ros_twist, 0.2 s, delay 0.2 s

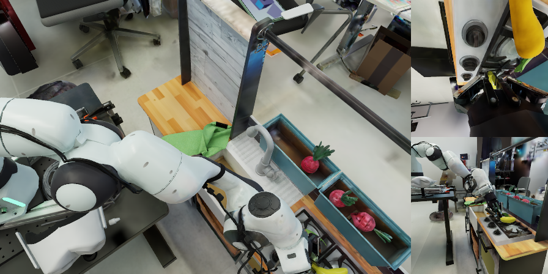R 610 -622 64, 28 -53 -80, 94 32 11, 14. Camera 306 -534 970, 27 42 -87, 84 -55 -1

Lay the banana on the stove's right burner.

twist: {linear: {x: -0.006, y: 0.005, z: -0.013}, angular: {x: 0.00, y: 0.00, z: 0.00}}
gripper: {position: 0.000}
